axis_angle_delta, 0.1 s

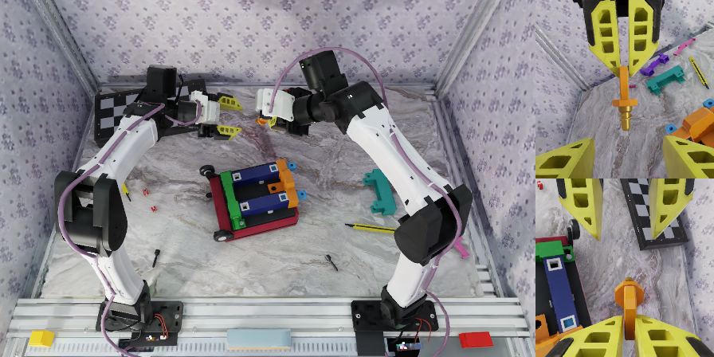R 375 -15 291, 36 64 -68, 90 -6 43, 6. L 385 66 277, 3 -98 -19, -90 5 -44, 41. Camera -170 -2 953, 50 0 -86, 0 -100 0

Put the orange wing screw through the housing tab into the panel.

right rotation: 0.71 0.16 -0.69 0.1; gripper: 0.0
left position: -0.1 0.2 -0.2; rotation: 0.39 0.58 0.71 1.4; gripper: 4.2
